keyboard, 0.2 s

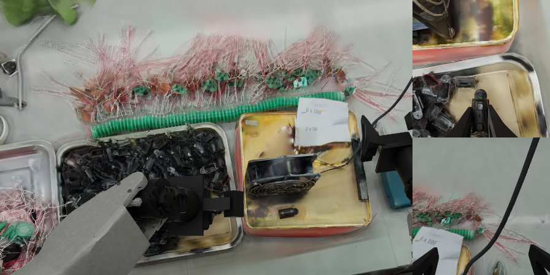R 325 851 333, -13 38 92, 99 -1 15, 89. L 4 955 191, 45 89 10, -1 11 -99, 16. Camera 1022, 0 94 33, 100 0 0

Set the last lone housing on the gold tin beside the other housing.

R> x1 L> d10 r10 s2 i3 q7 l1 x14
